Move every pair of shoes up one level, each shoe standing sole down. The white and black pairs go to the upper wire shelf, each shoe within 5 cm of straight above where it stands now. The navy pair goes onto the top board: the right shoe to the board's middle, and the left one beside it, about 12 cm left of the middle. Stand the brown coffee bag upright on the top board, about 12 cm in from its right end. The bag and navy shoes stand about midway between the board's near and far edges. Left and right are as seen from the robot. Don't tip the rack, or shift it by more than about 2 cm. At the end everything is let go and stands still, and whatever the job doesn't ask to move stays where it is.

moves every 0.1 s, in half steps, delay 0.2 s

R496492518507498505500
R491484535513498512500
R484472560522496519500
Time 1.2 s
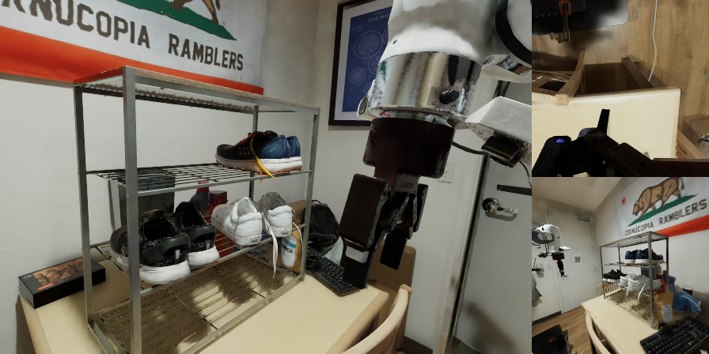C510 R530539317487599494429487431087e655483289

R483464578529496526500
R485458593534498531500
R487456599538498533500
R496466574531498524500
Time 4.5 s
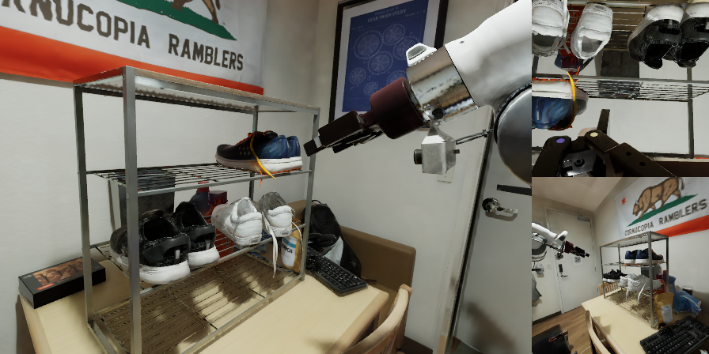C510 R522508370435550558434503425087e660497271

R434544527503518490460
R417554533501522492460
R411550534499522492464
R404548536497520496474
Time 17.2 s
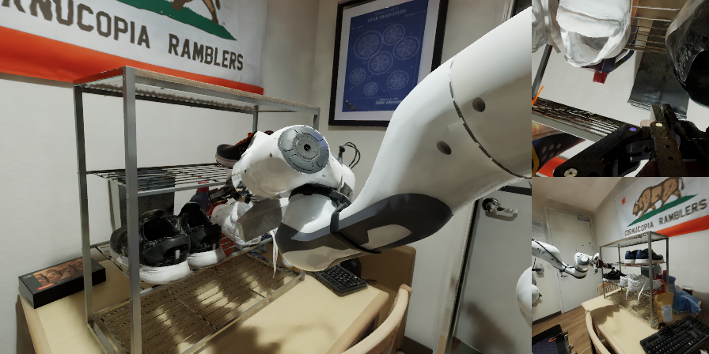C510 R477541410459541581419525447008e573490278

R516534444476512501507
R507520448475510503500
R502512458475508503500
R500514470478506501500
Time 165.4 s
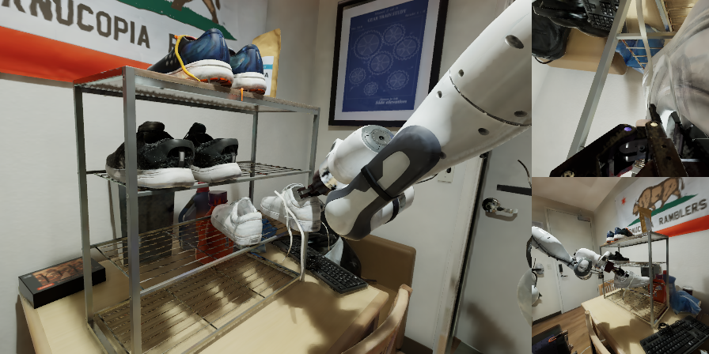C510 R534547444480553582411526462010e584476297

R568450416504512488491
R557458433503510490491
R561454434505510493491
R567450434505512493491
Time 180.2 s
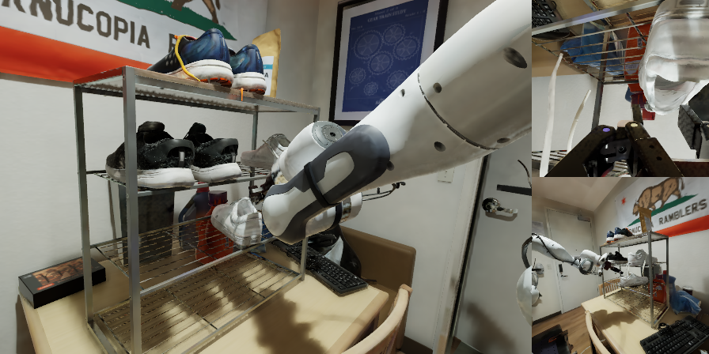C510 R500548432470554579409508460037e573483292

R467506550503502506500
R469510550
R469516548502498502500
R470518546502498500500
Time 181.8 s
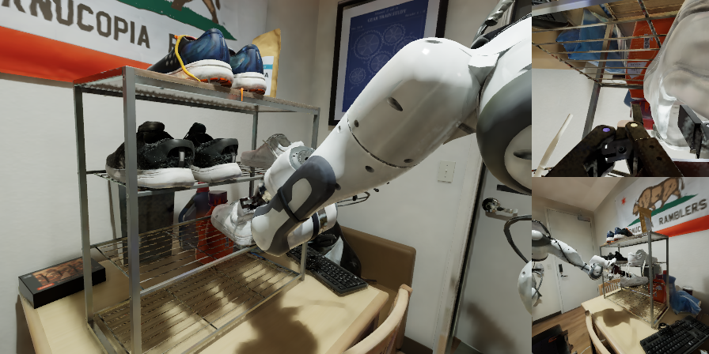C510 R494558447471552580411516457037e561487308

R483504518505490491500
R484500516505492493500
R486498514503494494500
R486496512502494498500
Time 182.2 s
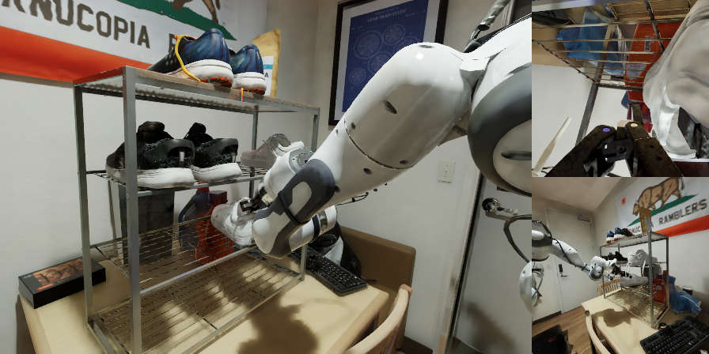C510 R494560448471552580413521455037e561488310

R487496510
R487496510
R487494510
R489494509
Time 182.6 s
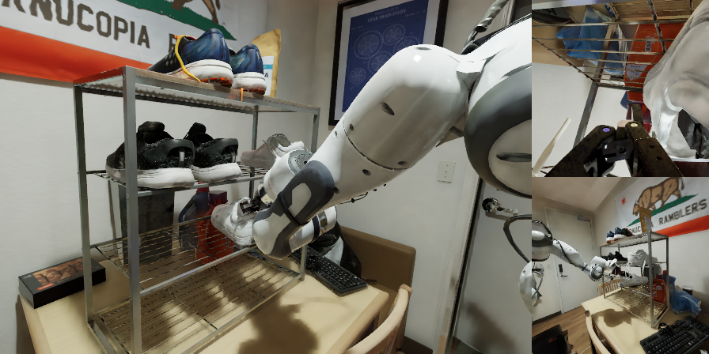C510 R494560449471552580414522455037e561488310

R491496505
R494498501
R496498497
R499500496
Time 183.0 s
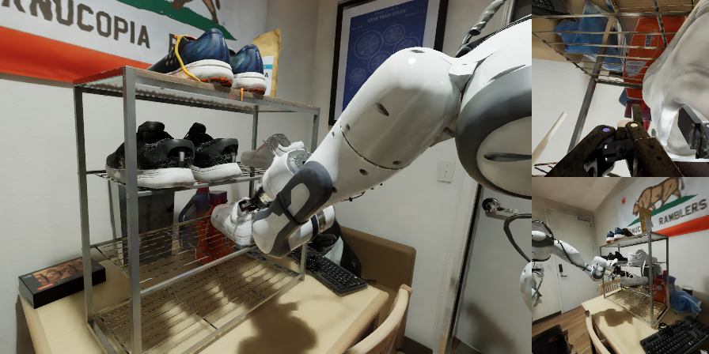C510 R492560450470551581414523454037e560488312

R501500494
R503500496
R503502496
R503502496
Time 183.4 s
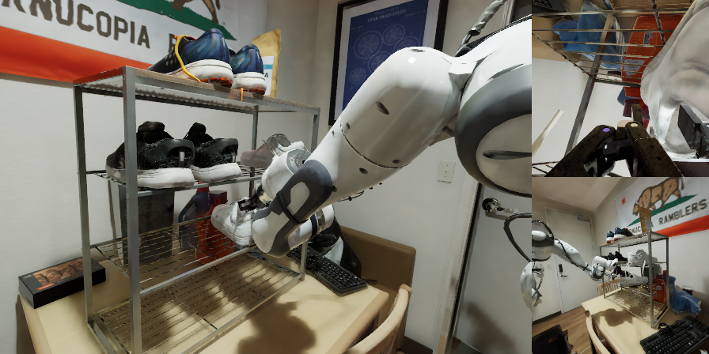C510 R492559450469551580415522453037e560488312

R504504497
R504506497
R504506497
R504504499
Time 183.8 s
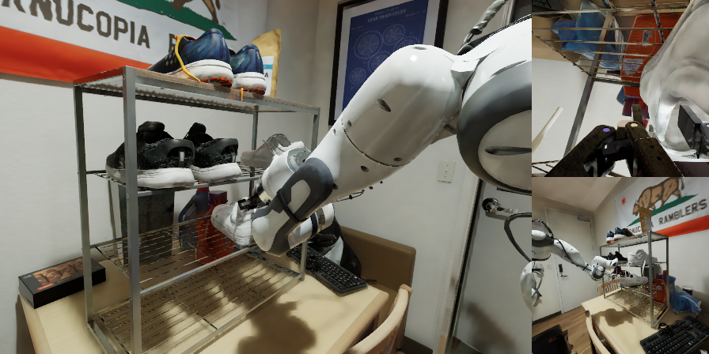C510 R492559450469551580415522453037e561488313

hold
hold
hold
hold
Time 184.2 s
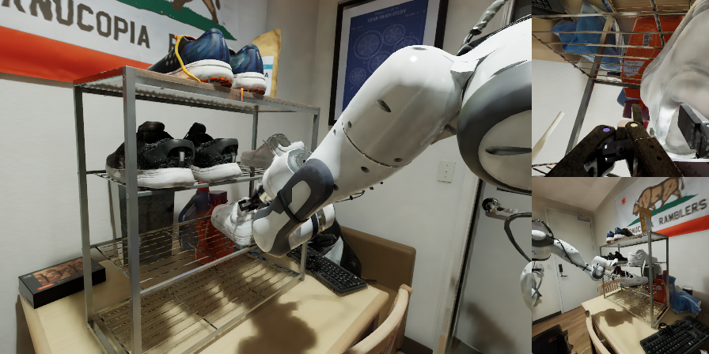C510 R492560450469551580415522453037e561488313

R500500498500500500464
R500500498500500500464
R500500498500500500467
R500498498500500500477
R500498498500500500487
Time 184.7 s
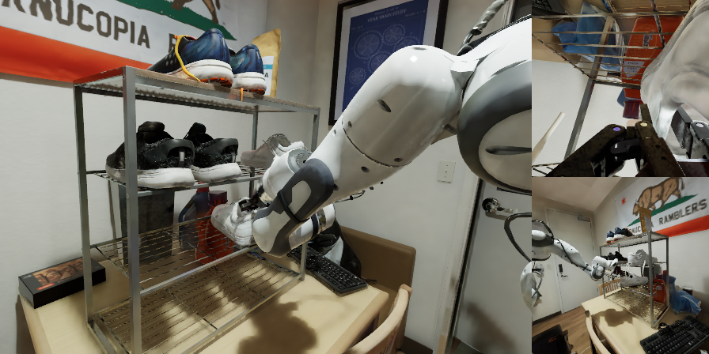C510 R492560450469552580415522453019e561488313

R500498500500500500490
R500498500500500500491
R500498500500500500491
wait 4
R503492496504500501491
R505486495506500503491
R505486495506500503491
R504486499506502503491
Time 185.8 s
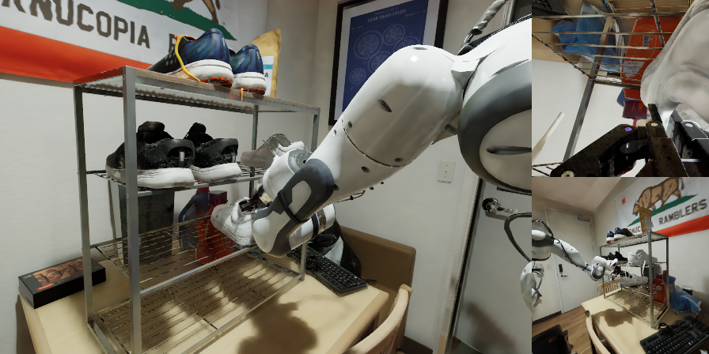C510 R492560450469552580415522453010e561487312

R504486503
R501486504
R501486506
R501486508
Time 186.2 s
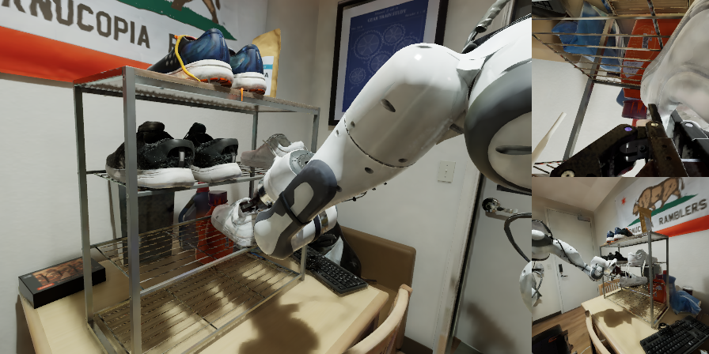C510 R493560448469551580415523453010e561487311

R501486508
R499488508
R497490506
R497492506
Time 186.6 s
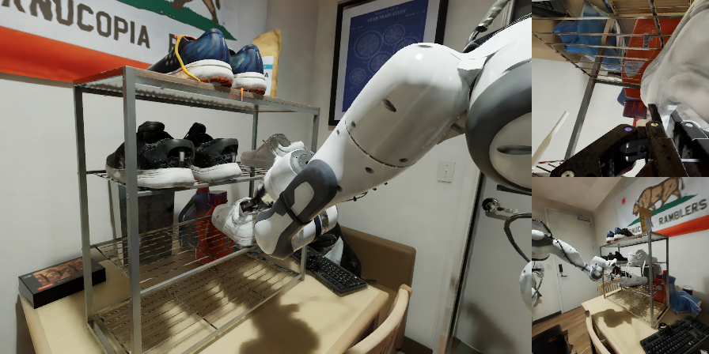C510 R493559449469551580415523453010e561487311

R497496504
R497498504
R497498504
R497500504
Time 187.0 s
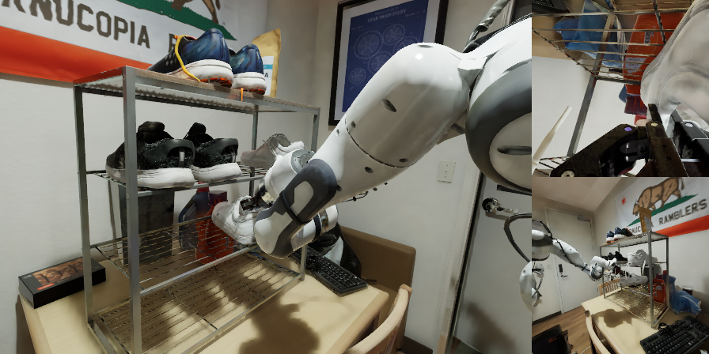C510 R493558449469550581414522454010e561487311

R497498504
R496498503
R496498501
R498498502
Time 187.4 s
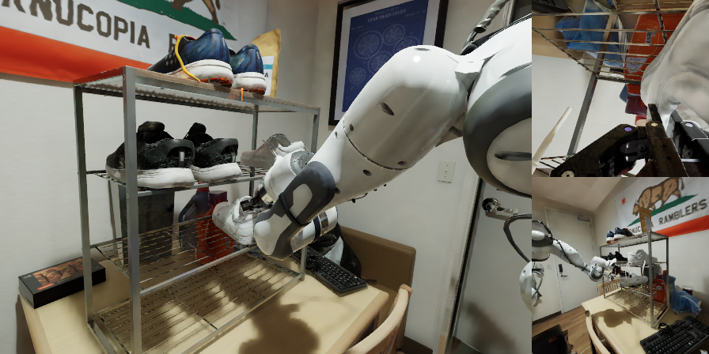C510 R493558449469549582414523454010e561488310

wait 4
R506498497
R513492492
R522486485
R530484474
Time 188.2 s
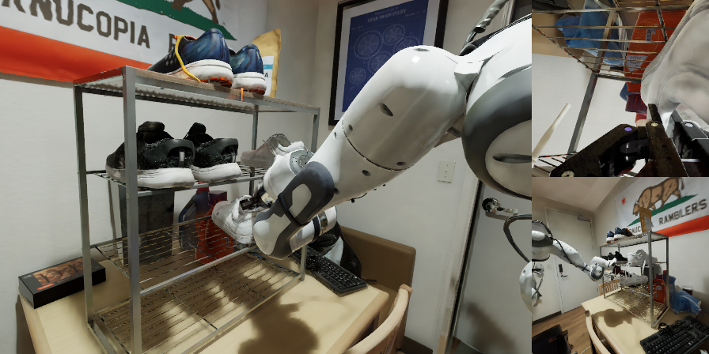C510 R493557449469549582414523454010e561488310

R544484459
R558484447494498497491
R565488440492498497491
R567496436489496494491
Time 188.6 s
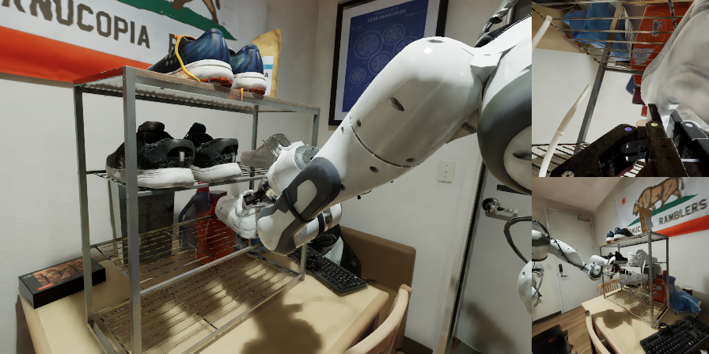C510 R496552448470546583413523456010e563487306

R565504436487496492491
R563512436485498492491
R563512436485498490491
R561512436487498488491
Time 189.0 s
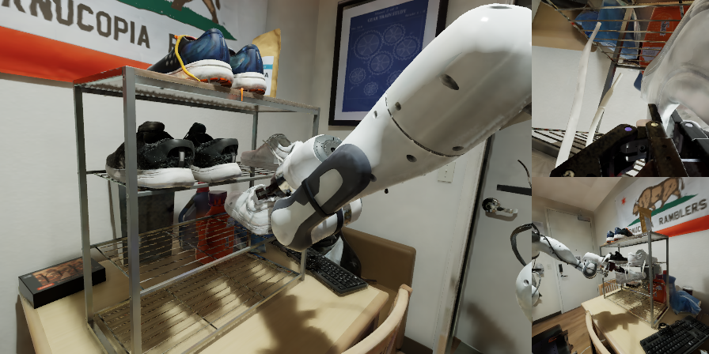C510 R505547441471546584413524457010e570483298

R563510436488500486491
R565506436490500485491
R572498433492502485491
R576488430494502483491
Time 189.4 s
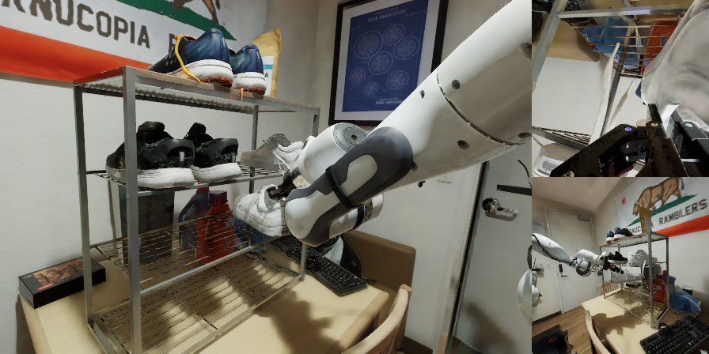C510 R512545433473551582413524456010e578481289

R560494446496502485491
R562490444496502485491
R567486440496502483491
R566488446496502485491
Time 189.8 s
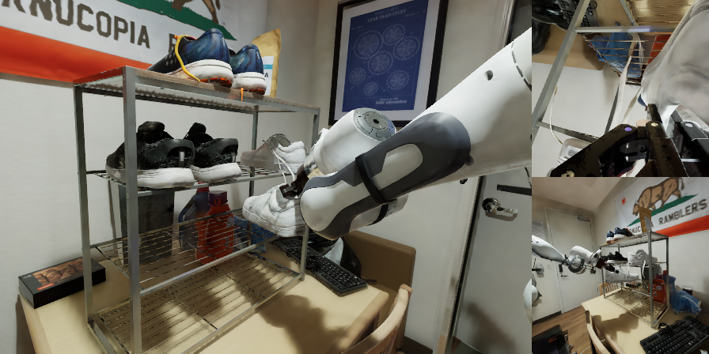C510 R520542425475554580414525456010e586482278

R569482439496502485491
R573480435496502485491
R576476432496502485491
R590460417498500486491
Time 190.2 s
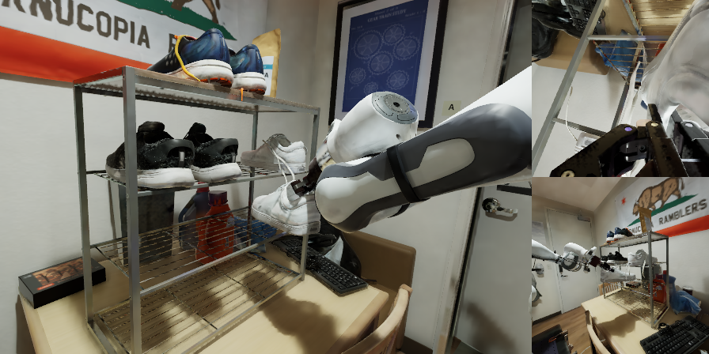C510 R526538418478557579414528457010e593487268

R600446402498500486491
R603426395500498488491
R601410393504498488491
R583398410507498491491
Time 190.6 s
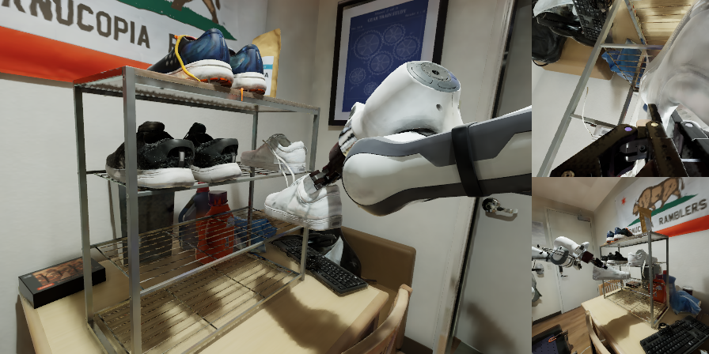C510 R535530407480559578415529456010e604497255

R564392430509498493491
R529394466508498497491
R499396494508496499491
R469420524506496499491
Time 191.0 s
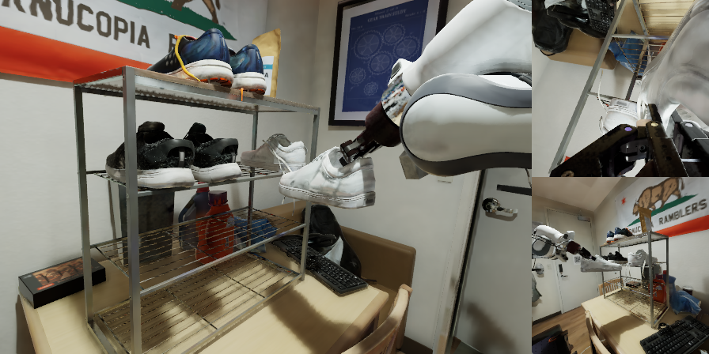C510 R544512393477556580416530455010e615511244

R451442550504498497491e439436536
R447464563503498496491e434426544
R435478580502496498491
R425486589502496500491
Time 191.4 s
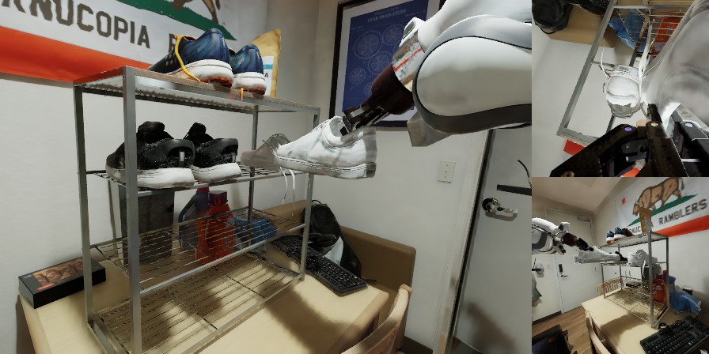C510 R540498391473550583416530455010e613512244

R417490592500494500491
R436498574
R435502576498494500491
R433504580500494500491
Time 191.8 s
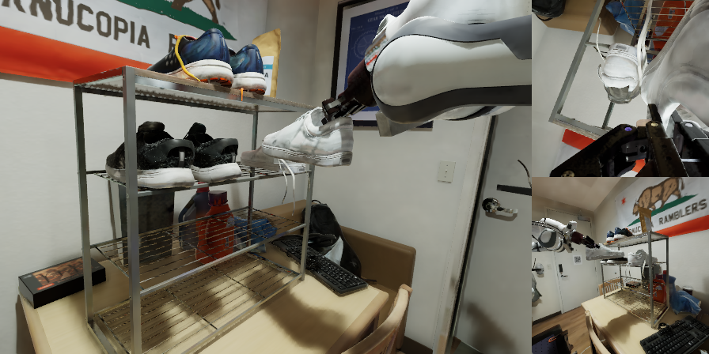C510 R531494400471547584416529455010e606503249

R426506587502494500491
R425510595502492500491
R424514603502492502491
R426516603500492502491
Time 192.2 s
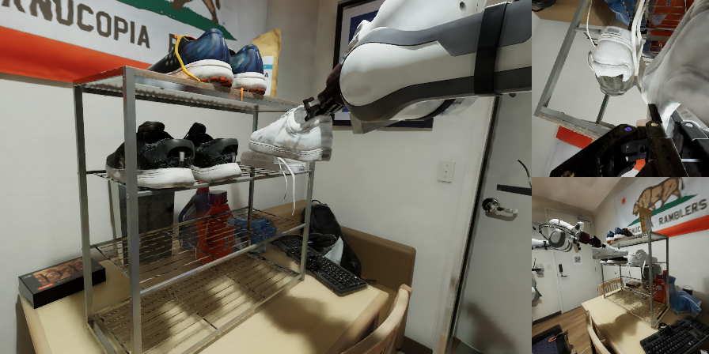C510 R523493408469545584416529454010e600495257

R425518605500492502491
R428518603499490504491
R428516601499490504491
R430518602499488504491
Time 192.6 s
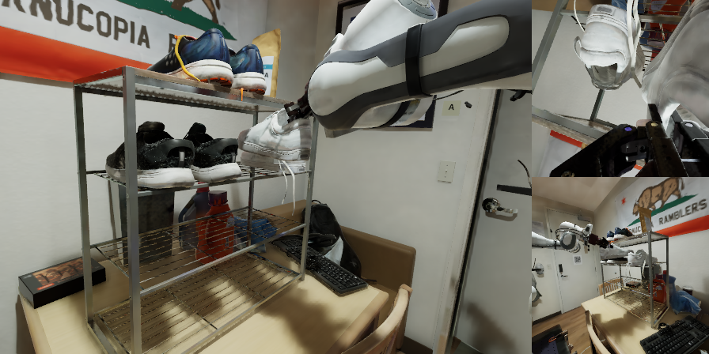C510 R515494420467543584416528453010e593486268

R430518602499486504491
R435516592502486502491
R435518594500484502491
R435522594500482502491
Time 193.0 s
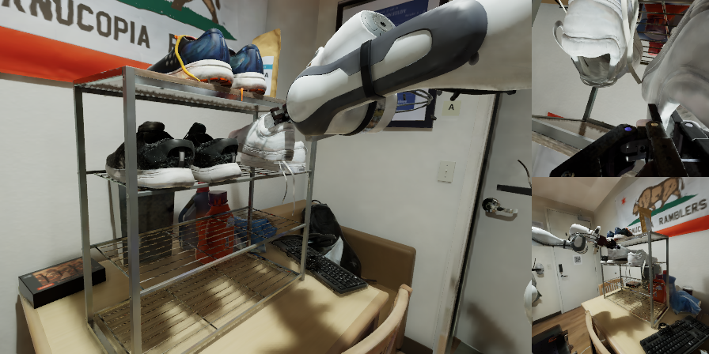C510 R507496432463541583417525451010e588480282

R443518575500484502491
R448522570498484502491
R451524562498484500491
R455522550498484500491
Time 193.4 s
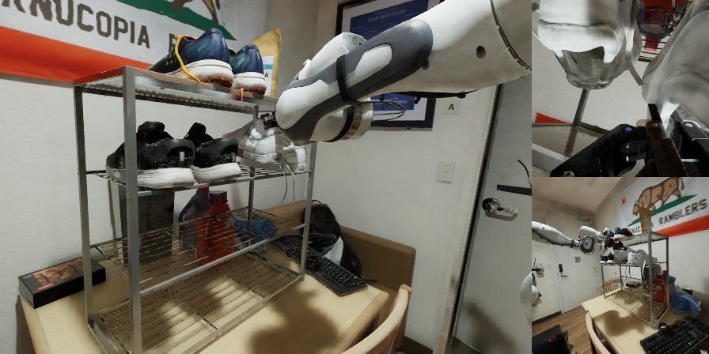C510 R501499444459541582418524447010e586475296

R460524541496484497491
R465524532496484497491
R468524526496486497491
R473518519498486498491
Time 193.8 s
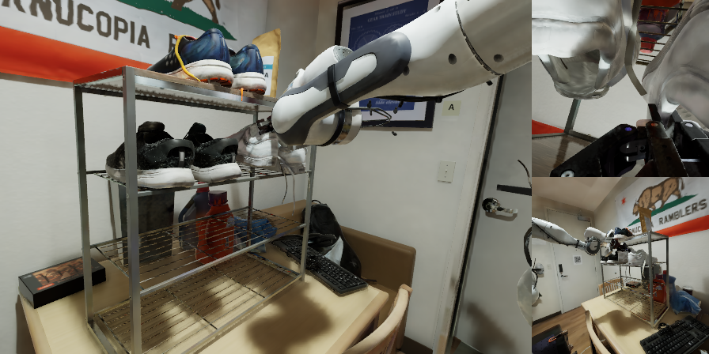C510 R497503451456543579420523444010e586473307

R476516511498488498491
R479516505496490497491
R480520501497490496491
R482518500497492496491
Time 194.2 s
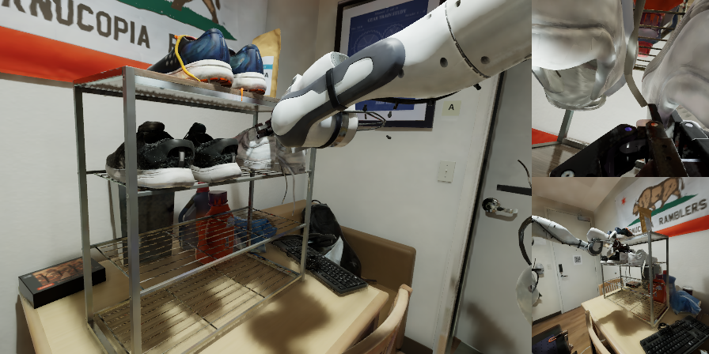C510 R496506453455544577422522442010e587472312

R484520498495492493491
R486524498493492493491
R488522498493492493491
R488520498495492493491
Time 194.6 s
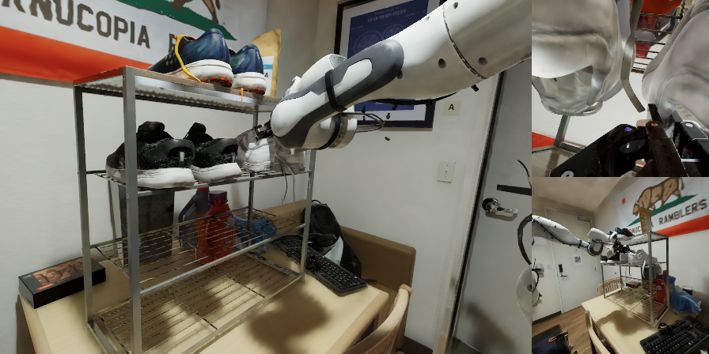C510 R495507453455545577422522441010e587472313

R488516498495492493491
R486514498497492494491
R486514498497492494491
R486514498497492494491
R488510498497494496491
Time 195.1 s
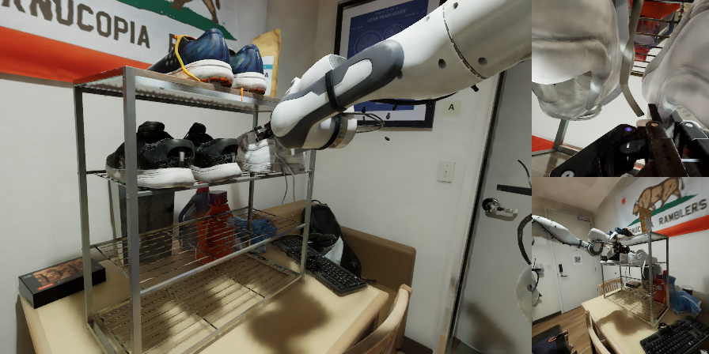C510 R495508453455546576423522441010e587472313

R492504501
R496500501
hold
hold
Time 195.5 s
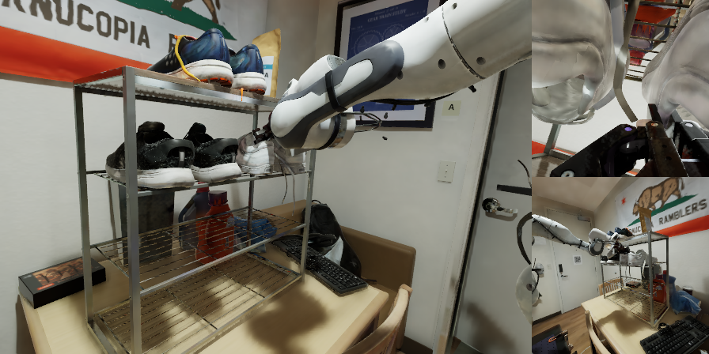C510 R494510453454548574425523438010e587471314

hold
hold
hold
hold
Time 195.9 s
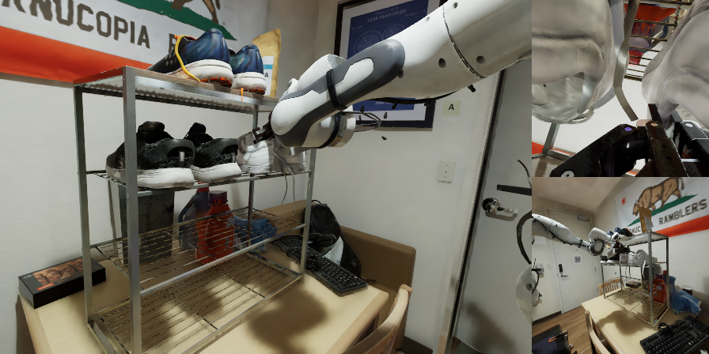C510 R493509453453549574425523438010e588471315

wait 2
R502500498498502500519
R502500498496502497519
R502498498496502497518
R504506499496502497509
R508514499
